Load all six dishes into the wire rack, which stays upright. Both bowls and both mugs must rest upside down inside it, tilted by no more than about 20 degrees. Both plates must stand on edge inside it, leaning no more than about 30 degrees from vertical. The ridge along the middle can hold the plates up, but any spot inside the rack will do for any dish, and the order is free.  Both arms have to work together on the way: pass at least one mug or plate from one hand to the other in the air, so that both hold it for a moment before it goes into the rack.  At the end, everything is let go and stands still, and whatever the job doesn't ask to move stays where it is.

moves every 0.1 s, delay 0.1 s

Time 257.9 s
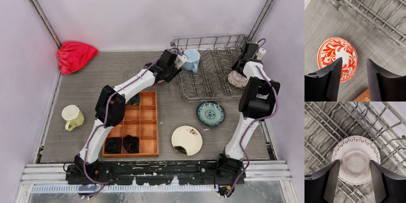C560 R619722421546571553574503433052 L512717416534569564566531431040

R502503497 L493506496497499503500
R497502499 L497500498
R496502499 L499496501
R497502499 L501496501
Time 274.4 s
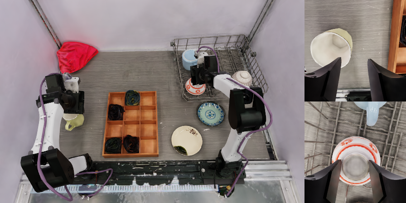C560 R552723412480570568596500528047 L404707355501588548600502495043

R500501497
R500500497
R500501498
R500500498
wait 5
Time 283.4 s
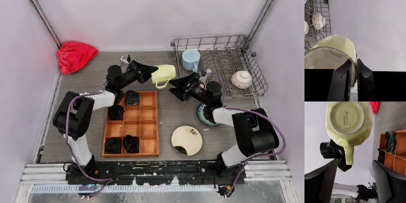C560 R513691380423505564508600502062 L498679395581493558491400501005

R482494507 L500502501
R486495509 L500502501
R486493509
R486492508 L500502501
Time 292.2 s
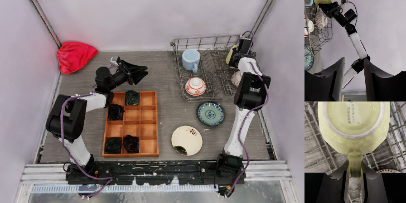C560 R611728443524568570595500467026 L486680394581494558491400502030

R499502499
R499510498
R498512498
R499512498
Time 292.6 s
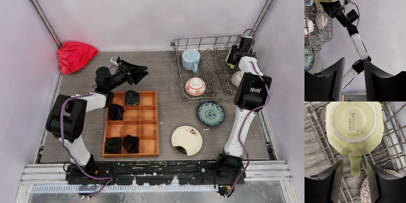C560 R611724444524566571595501467039 L486680394581494558491400502030

R499511498
R500511498
R499511498
R500510499
R499498497
R499484495
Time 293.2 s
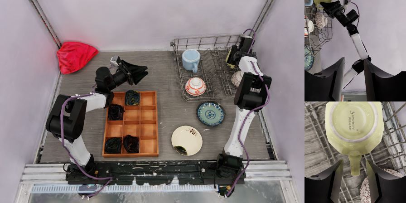C560 R611725444524567570595500467039 L486680394581494558491400502030

R497463493
R497445492
R496441470499500506500
R496440447498500511500
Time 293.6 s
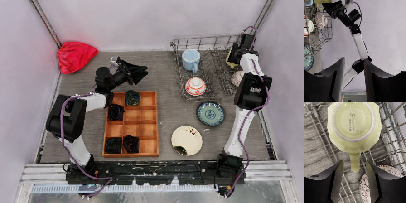C560 R611721442524570568594500467039 L486680394581494558491400502030

R490447425497500518500
R489458413496501523500
R482473411496501526486
R472485412496501528486
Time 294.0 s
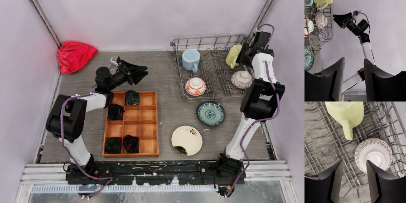C560 R612705423517574565593510464037 L486680394581494558491400502030

R464492413497501529490
R461492415499502530500
R462495417501504530500
R463500418501505530500
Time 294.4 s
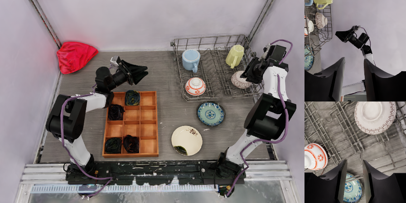C560 R607702396502579562586530459026 L486680394581494558491400502030

R463514420500506530500
R462526423499506531500
R462538428497506531500
R462544433497506531500
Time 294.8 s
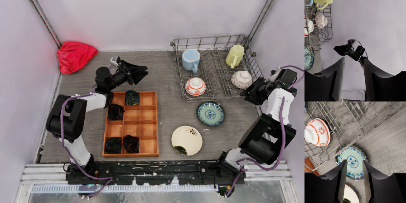C560 R602707371490579561571549449026 L486680394581494558491400502030

R460545440498506530500
R457544445499505529500
R458535458502503524500
R461527469504502520500
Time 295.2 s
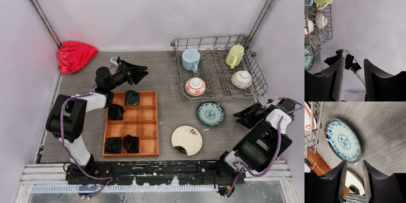C560 R594723350475579556548560436026 L486680394581494558491400502030

R468517484506500514500
R474513493507500510500
R481505499508499507500
R485502501507499505500
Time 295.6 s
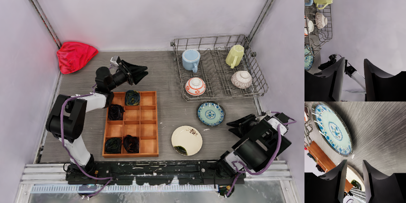C560 R587731344468576556538565434026 L486680394581494558491400502030

R487498501506499505500
R487498500505499505500
R486498499504499506500
R486498498504499506500
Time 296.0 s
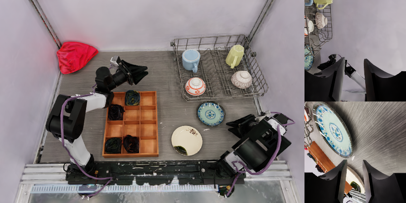C560 R587731345468575558539567436026 L486680394581494558491400502030

R487498498503499505500
R492497499503499503500
R496498500
R498499500
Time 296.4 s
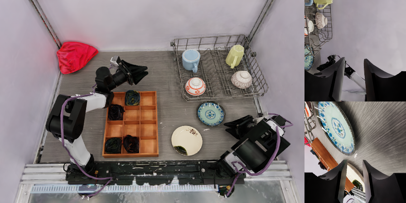C560 R584731344464571560536570438026 L486680394581494558491400502030

hold
hold
hold
hold
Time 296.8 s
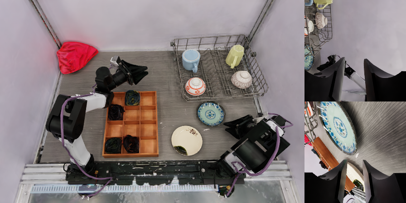C560 R584730344464571561536571439026 L486680394581494558491400502030

R498505501
R496510504
R495514507
R496515510
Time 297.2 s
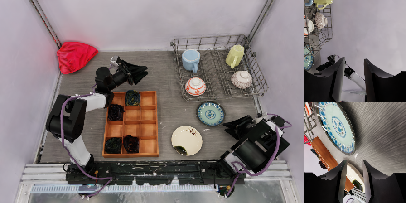C560 R583732344464571561536571439026 L486680394581494558491400502030

R496516512
R497516513
R500514510499503499500
R504512508499503498500
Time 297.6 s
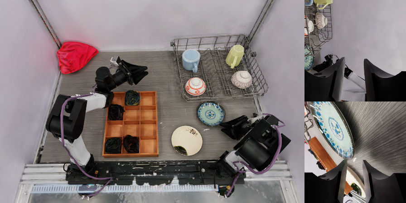C560 R580736346462570560537571440026 L486680394581494558491400502030

R506509506499503498500
R505507504498502498500
R502507505497502499500
R500507506497502500500
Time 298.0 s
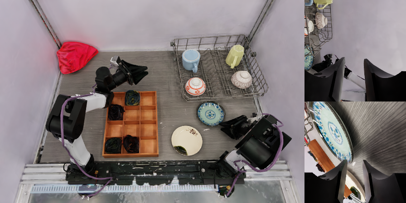C560 R581737348464570562537572441026 L486680394581494558491400502030

R498508507497502500500
R498508508497502499500
R500507507497502499500
R501506508497503499500
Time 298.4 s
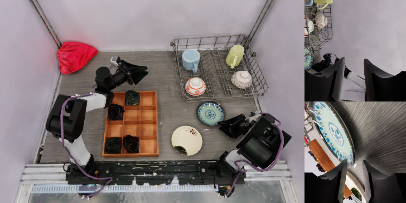C560 R579738349462569562537572441026 L486680394581494558491400502030

R501505509497503499500
R501506507497503499500
R501506506496503499500
R502506506496503499500
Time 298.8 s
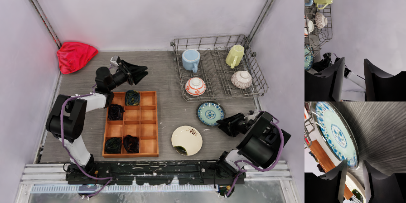C560 R578738351462569562537572442026 L486680394581494558491400502030

R502506505496503498500
R502506505497502498500
R503505504497503498500
R504505503497502498500
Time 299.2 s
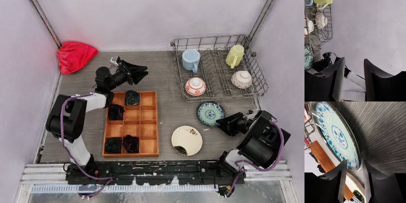C560 R577738352462569562537572441026 L486680394581494558491400502030

R503505502497502499500
R503505502497502498500
R503504502498502499474
R503503502499502499474
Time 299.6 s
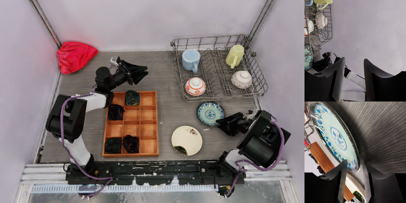C560 R578739352463571561536571440021 L486680394581494558491400502030

R503502501499501499485
R502502500499500499495
R503502500499500498495
R503502500500500498495
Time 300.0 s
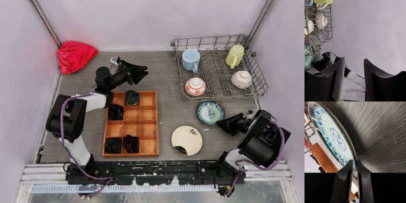C560 R578739353463570561535571439005 L486680394581494558491400502030

R502501500
R502501500
R502501500
R502501500
R502501500
R502501500
R502501500
R502501500
R502501500
R502501500
R502501500
R502501500
R502501500
R502501500
R502501500
R502501500
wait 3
R501494493502499500495
R501487486504499501495
R498478480506498503495
R493471474507498507495
R482461476505489506496
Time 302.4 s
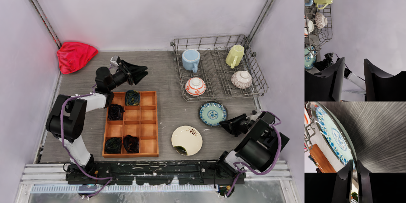C560 R582736350469570564539571441005 L486680394581494558491400502030

R473451481504480504496
R469440490506472501496
R469434497509468499496
R469435499509467498496
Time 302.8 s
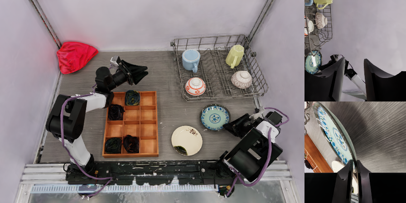C560 R582728345468574559557565449004 L486680394581494558491400502030

R469436500509467498496
R473436504510467497496
R477435508512468495496
R481436514513469494496
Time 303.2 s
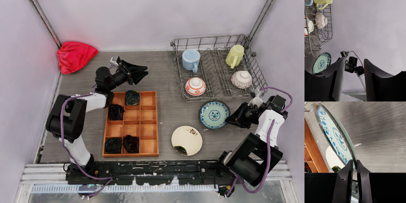C560 R580713347463577552581554476004 L486680394581494558491400502030

R484438518513470494496
R487441525514470493496
R489443529515471492496
R490445535516471491496
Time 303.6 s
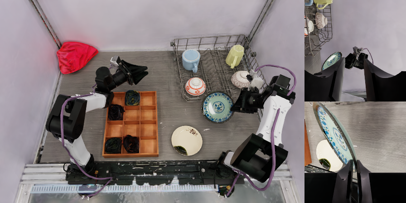C560 R583697355465579550593535509004 L486680394581494558491400502030

R490446538516471490496
R491449543517472489496
R492452547517472488496
R492455550518472486496
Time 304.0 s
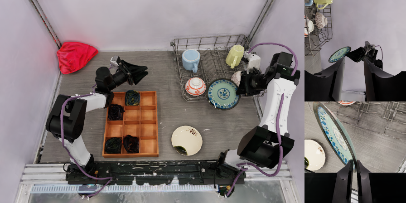C560 R586683369469579553592510539004 L486680394581494558491400502030

R492458553518472485496
R491462556517472484496
R491465558517473482496
R490470560517473481496
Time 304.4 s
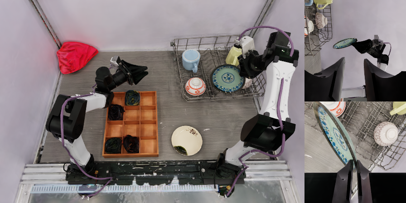C560 R589673387475578557577480560004 L486680394581494558491400502030

R489474560516473479496
R488480562515474478496
R488484563514474477496
R486493561512474476496
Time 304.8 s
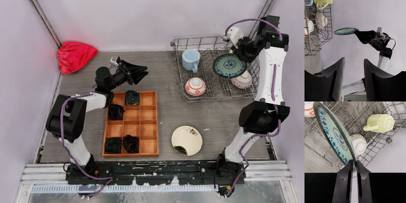C560 R589670405483578560551455573004 L486680394581494558491400502030

R486499559510475475496
R484505554508476477496
R483509550507477478496
R483512541506480483496
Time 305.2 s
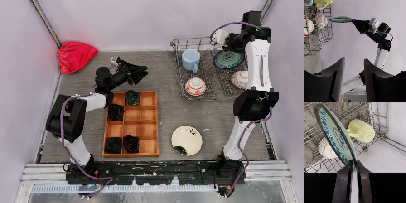C560 R588677421493581559518443580004 L486680394581494558491400502030

R483513533505483487496
R484511522504488494496
R485515514502491500496
R485517507500494504496
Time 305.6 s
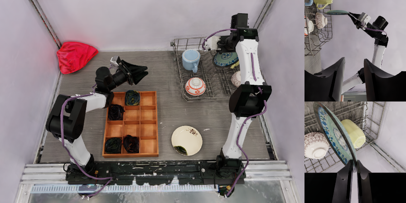C560 R586683429501581558495442581004 L486680394581494558491400502030

R485516504500496507496
R484508504501496508496
R484501505502497508496
R483495505504497508496
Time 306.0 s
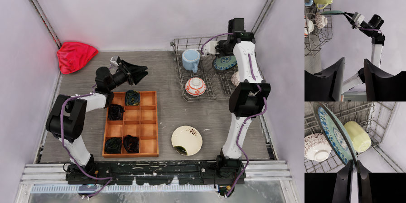C560 R587689429502584555492445583004 L486680394581494558491400502030

R483494505503497509496
R483495505503497509496
R483495504503497509496
R484494504503497509496
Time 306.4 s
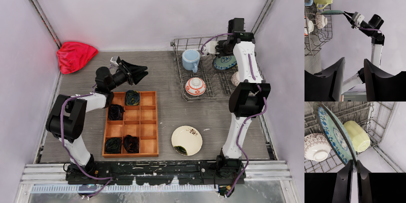C560 R587689429502583555492445583004 L486680394581494558491400502030

R485494503503497508496
R488495503502498507496
R492494502502499505496
R495494501502500503496
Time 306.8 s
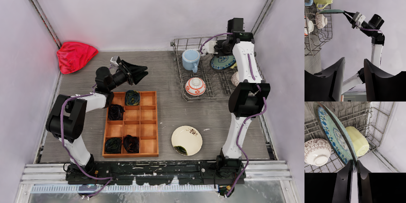C560 R584689430497583556493444583004 L486680394581494558491400502030

R498495501
R500496500
R501496500
R501496500
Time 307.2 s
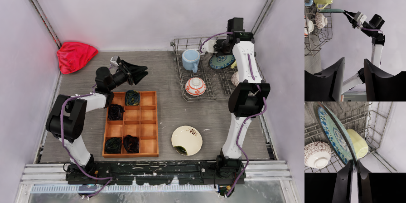C560 R583689430495582557494443582004 L486680394581494558491400502030

R501496500
R501496500
R501497500
R501497500
R501498500
R501498500
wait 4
R499503500501502500496
R496508500501504500496
R494513500501506500496
R493519498500507501496
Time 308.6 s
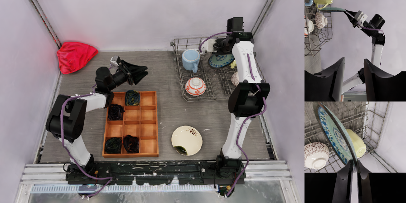C560 R582689431495581558495441581004 L486680394581494558491400502030

R496515497500506501496
R501508497501505500496
R504502497501504500496
R504500496501503500496
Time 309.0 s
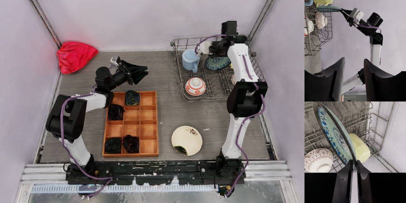C560 R580693432497581558499442581004 L486680394581494558491400502030

R503501495
R503502494
R503504493
R503504494
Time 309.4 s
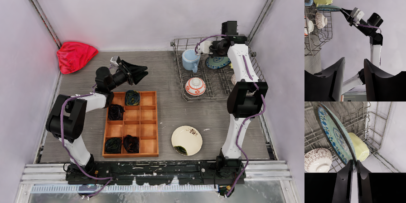C560 R580693432497580559500441580004 L486680394581494558491400502030

R502505497
R502505499
R502507500
R502508500
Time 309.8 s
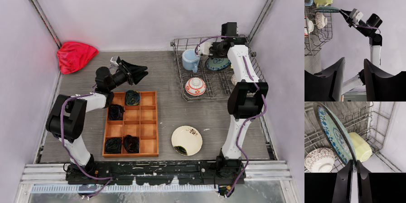C560 R580694431498581559500441581004 L486680394581494558491400502030

R502508500
R502507500
R502507499
R502508499
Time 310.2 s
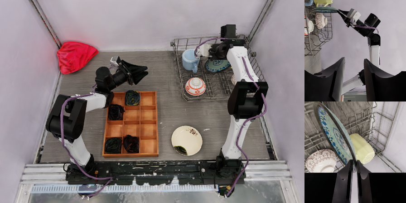C560 R580697430498581558500442581004 L486680394581494558491400502030

R502510498
R502511498
R502508500
R502507501
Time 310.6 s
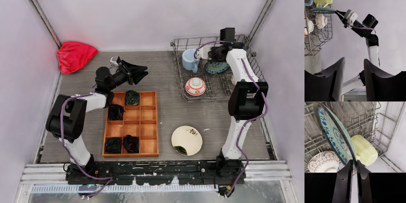C560 R580701429498581558500442581004 L486680394581494558491400502030

R502506501
R502509500
R501508500
R501507501
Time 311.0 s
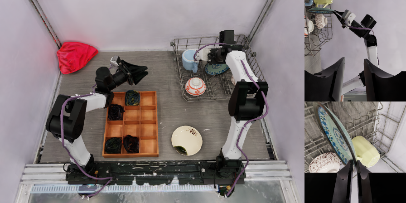C560 R580703429498581558500442581004 L486680394581494558491400502030

R501507501
R502508500
R502507500
R502503500
